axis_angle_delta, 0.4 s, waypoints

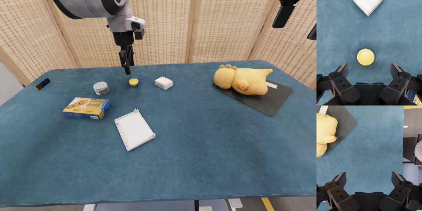R 328 -247 292, -2 1 -100, -100 2 2, 85. L 586 150 94, 0 -1 -100, -100 -2 0, 80. Camera 54 -6 356, 73 5 -68, 3 -100 -4

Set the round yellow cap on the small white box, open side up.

left position: 1.1 -0.2 -4.9; rotation: 0.84 0.36 0.41 0.2; gripper: 8.0
